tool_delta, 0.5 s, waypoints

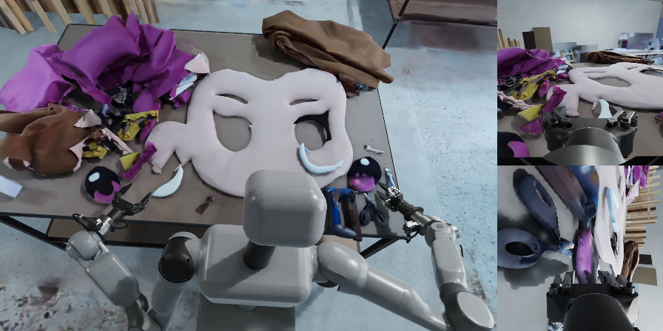R 589 1157 538, -36 45 82, -19 -90 40, 49. L -404 1077 490, 41 25 88, 91 -2 -42, 89. Camera 1196, 2 87 49, 100 -2 0

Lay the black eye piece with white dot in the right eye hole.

R502484509500500500501
